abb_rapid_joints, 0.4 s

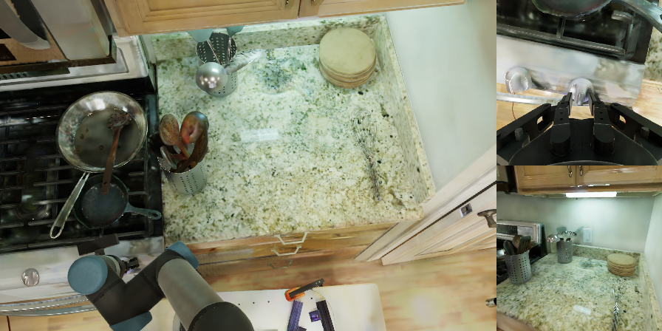R joints -145 -75 130 -155 -95 23, 325 369 48, 20 3 -98, 20 -98 1, 28. Camera 101 50 1227, 38 -4 -93, -12 -99 0
MoveAbsJ [-144.6,-75.2,129.7,-154.8,-95.1,23.3], vmax, fine, tool0;
g_MoveTo 27.6;

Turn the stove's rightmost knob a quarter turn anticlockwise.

MoveAbsJ [-144.6,-74.4,129.7,-155.6,-95.3,0.5], vmax, fine, tool0;
g_MoveTo 27.5;
